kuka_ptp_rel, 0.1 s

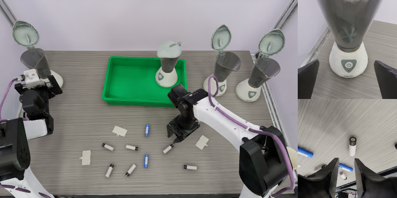R joints 30 108 81 -62 -3 82, 279 -97 63, -2 5 -100, -79 -61 -1, 27. L joints 15 113 50 59 -3 0, 508 446 110, 95 30 -8, 31 -95 1, 89. Camera -3 7 850, 50 -1 -86, -1 -100 1

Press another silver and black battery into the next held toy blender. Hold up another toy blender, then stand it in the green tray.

R: PTP_REL {A1 0.03, A2 -0.04, A3 -0.11, A4 0.12, A5 0.07, A6 0.10}
R: GRIP(28.4)
L: PTP_REL {A1 0.00, A2 0.00, A3 0.00, A4 -0.05, A5 0.00, A6 0.00}
L: GRIP(89.4)
